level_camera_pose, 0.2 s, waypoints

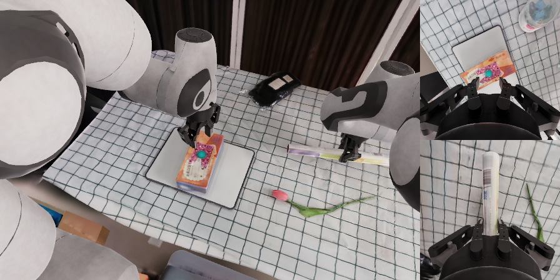R 406 734 505, 1 100 0, -15 0 -99, 30. L -30 652 504, 1 100 0, 71 0 70, 50. Camera 795, 0 80 60, 100 1 0
R601683376501600500485500401030 L493663376501600500571500570050

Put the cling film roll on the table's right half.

R602684376501600500484500401000 L493663376500600500571500570050
